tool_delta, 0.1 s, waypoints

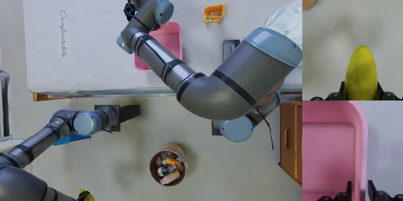R -199 907 328, 7 99 -10, -7 10 99, 28. L -681 1008 -661, 0 100 0, -48 -1 -88, 46. Camera 1535, -25 97 -5, 97 25 0

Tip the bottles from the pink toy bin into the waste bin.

R500499482500500500508 L499500500501500499461
